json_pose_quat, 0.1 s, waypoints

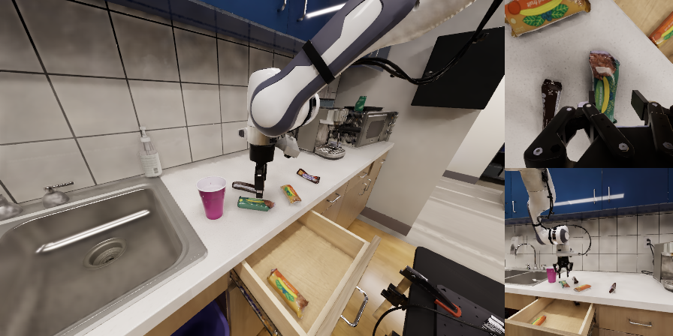R 619 47 260, -1 -2 -100, -63 77 -1, 52. Camera 313 381 553, 65 -63 -42, -68 -73 3
{"arm": {"position": [0.619, 0.047, 0.260], "rotation": [0.006, 0.336, -0.942, 0.007], "gripper": 0.052}}

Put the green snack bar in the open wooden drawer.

{"arm": {"position": [0.632, 0.047, 0.251], "rotation": [0.002, 0.345, -0.939, -0.001], "gripper": 0.051}}
